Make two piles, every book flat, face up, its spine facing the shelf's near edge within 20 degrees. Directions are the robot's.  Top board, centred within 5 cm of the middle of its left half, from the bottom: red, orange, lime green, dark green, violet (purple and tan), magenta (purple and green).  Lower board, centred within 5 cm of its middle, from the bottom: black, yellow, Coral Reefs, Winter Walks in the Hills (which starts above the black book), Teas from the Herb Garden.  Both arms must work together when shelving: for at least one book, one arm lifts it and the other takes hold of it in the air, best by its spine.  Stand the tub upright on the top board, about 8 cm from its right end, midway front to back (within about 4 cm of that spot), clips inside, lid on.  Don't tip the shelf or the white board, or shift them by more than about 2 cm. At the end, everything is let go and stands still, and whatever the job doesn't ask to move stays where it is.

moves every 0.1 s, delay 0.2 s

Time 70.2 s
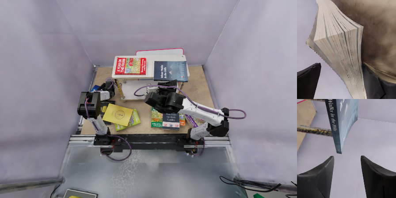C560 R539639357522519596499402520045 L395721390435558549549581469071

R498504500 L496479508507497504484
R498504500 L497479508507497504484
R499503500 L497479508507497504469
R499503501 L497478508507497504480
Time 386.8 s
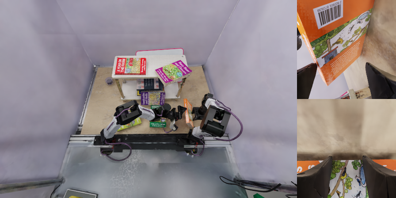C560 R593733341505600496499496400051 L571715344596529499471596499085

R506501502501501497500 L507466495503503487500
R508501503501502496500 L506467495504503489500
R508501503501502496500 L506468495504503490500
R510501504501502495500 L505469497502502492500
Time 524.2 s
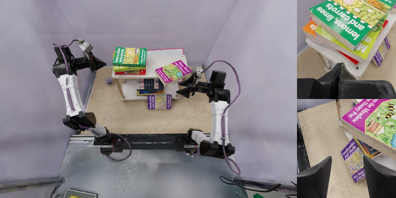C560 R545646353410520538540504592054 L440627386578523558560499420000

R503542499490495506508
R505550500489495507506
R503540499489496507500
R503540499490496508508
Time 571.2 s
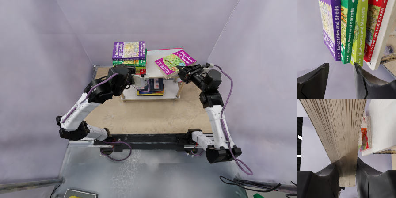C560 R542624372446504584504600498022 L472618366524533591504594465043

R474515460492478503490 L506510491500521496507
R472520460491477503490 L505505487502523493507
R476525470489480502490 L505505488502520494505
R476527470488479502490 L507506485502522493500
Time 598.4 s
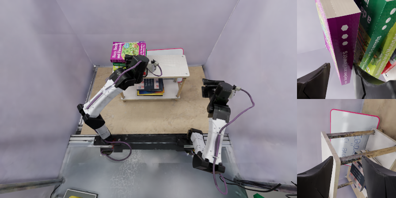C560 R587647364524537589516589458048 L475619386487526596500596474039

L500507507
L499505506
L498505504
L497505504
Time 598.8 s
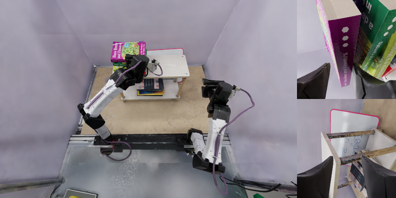C560 R587647364524537589516589458048 L476619387488525596501597475039

L497505504
L497504503
L498502501
hold
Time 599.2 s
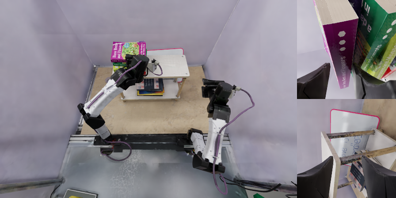C560 R587647364524537589516589458048 L475621388487526596501597474039

hold
hold
hold
hold
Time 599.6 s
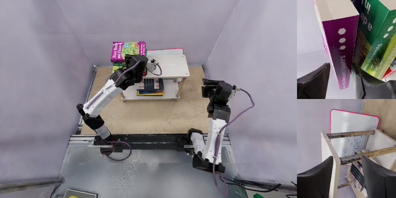C560 R587647364524537589516589458048 L475620388488525596501597474039

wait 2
L501502500
L500503499
L501504499
L500504498
L500501493
L500500488
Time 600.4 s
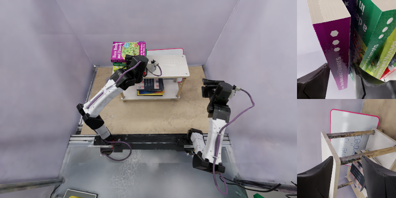C560 R587647364524537589516589458048 L475621388488526596500596473039

L500501484
L499503480
L500506476
L500508474
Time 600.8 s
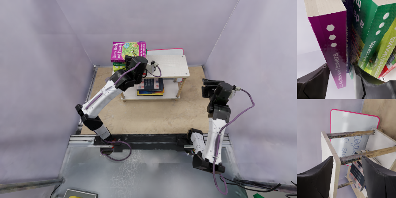C560 R587647364524537589516589458048 L475622386488526596501597474039

L500507479
L500506480
L500505482
L500505481
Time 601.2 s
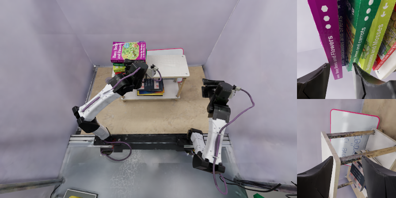C560 R587647364524537589516589458048 L475622380489525596502597475039

L499503482
L496500483
L495500484500497501500
L496499484
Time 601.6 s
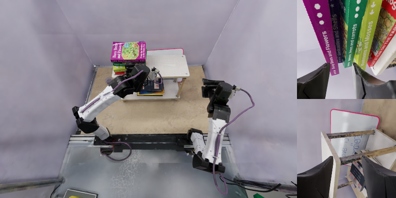C560 R587647364524537589516589458048 L476624376490526596501597474039

L496499485
L496498488
L496496491
L496495493
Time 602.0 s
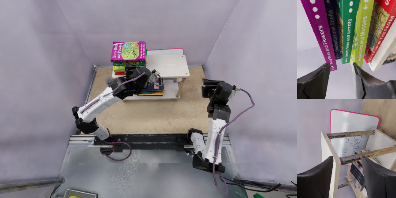C560 R587647364524537589516589458048 L476625373489527596501596473039

L496495493
L497494493
L497494494
L497494495
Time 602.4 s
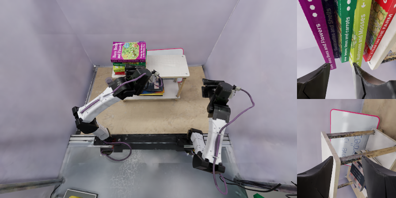C560 R587647364524537589516589458048 L475625373488527596500596473039

L497494497
L497496498
L499498499
hold
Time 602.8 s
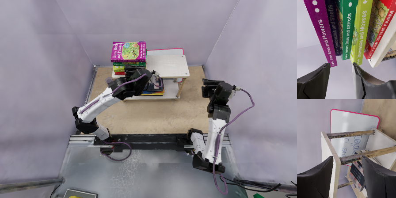C560 R587647364524537589516589458048 L475623372487526596501597474039

hold
hold
L486503498500500495505
L472505496500499490505
L459508494500498485500
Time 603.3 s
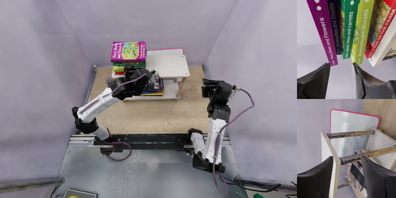C560 R587647364524537589516589458048 L474623371487525596501597475040

L468507497500499487500
L471511502499499485505
L476517505498500485505
L473525508497500485500
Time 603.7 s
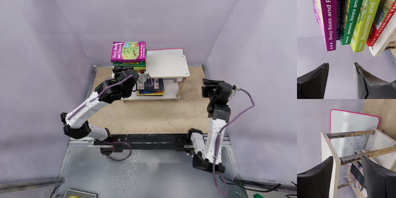C560 R587647364524537589516589458048 L460621367487524596515596478045

L468524508498500483506
L467522508500500480506
L472520509500501480500
L476524513501502480506
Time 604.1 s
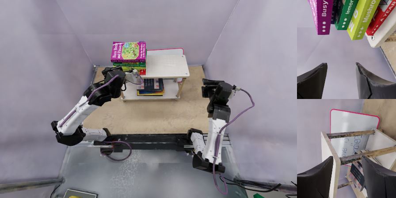C560 R587647364524537589516589458048 L446626367486528595529593477053

L479527517501502480505
L484529519501503481500
L485528521502503480506
L487528524504504479506
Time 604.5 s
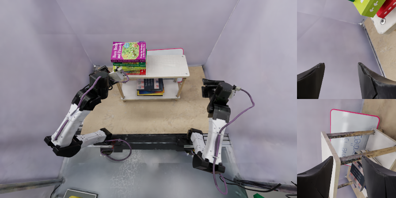C560 R587647364524537589516589458048 L433631367484529594545587481058

L488528525504504481505
L489530528505504481506
L491529531507505480505
L491530532508505480500
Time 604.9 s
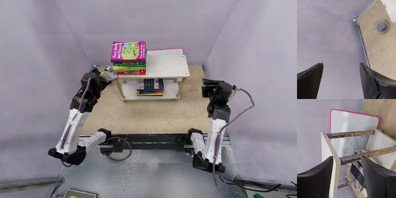C560 R587647364524537589516589458048 L423640369483531594560579485064

L490531534508505481506
L492529535509505481506
L492529536510505482500
L497520530508505486500
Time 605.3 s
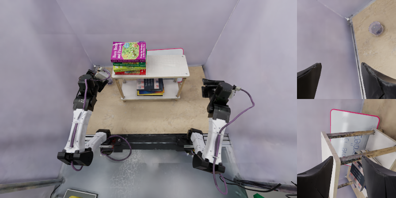C560 R587647364524537589516589458048 L415650375484531594573568490071

L498522531508505487505
L497524532508504487505
L492532534509502486500
L493527528507502489500
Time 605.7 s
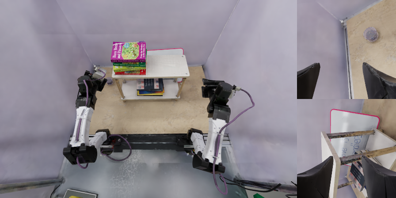C560 R587647364524537589516589458048 L412658381487529595582557494076

L496527529507503489505
L498524530509503489505
L496530533510502488500
L497528526507502491500
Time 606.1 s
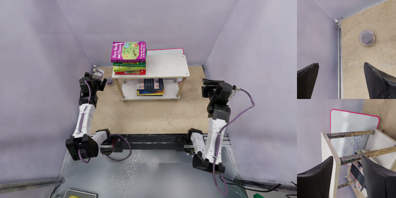C560 R587647364524537589516589458048 L409668388488528595588548497080

L498527525507501491500
L500523525510501491500
L499529528510500490500
L501540528508500488505
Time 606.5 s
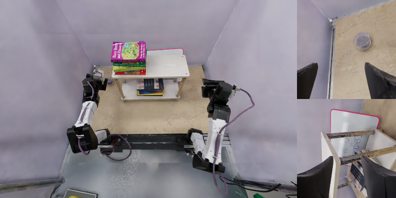C560 R587647364524537589516589458048 L408677394489526596592540500082

L502539528509500488505
L502528524510500490500
L502526523511499490500
L503526522511499490500
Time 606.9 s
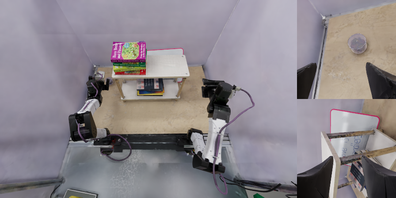C560 R587647364524537589516589458048 L408691402489526596596529504086

L504521518510500492500
L505527517509500492500
L506528517510500491500
L505521514510500493500
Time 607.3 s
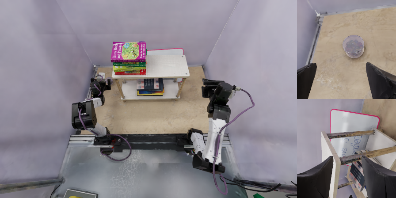C560 R587647364524537589516589458048 L407701408488523597598520508086

L506526512509500493500
L506520510509500493500
L506518511510500494500
L505514507508501495500
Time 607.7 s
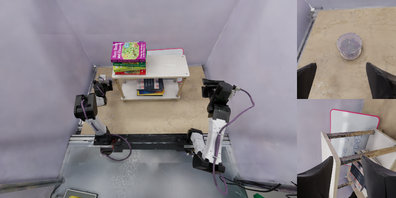C560 R587647364524537589516589458048 L408710412487520597599512511086

L505509507508501496500
L504503507509501497500
L504504507508501497500
L505507506506501498500
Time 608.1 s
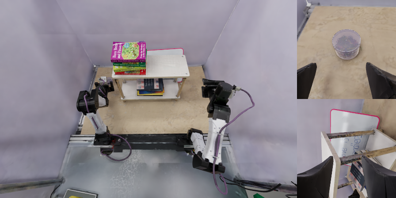C560 R587647364524537589516589458048 L409717414486518597599506513086

L504504506506501498500
L504500507507502499500
L504500508507502498500
L503501508507502499500
